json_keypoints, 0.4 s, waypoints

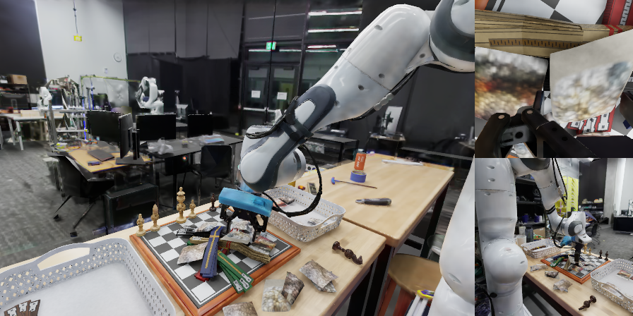R 493 49 41, 9 5 -99, 85 51 11, 75. Camera 58 498 443, 70 -67 -24, -68 -73 6
{"arm": {"points": [481.7, 42.8, 160.2, 452.0, 24.9, 35.8, 533.3, 73.4, 45.9]}}

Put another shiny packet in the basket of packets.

{"arm": {"points": [482.8, 44.6, 161.2, 469.4, 36.2, 39.1, 516.3, 64.3, 44.3]}}
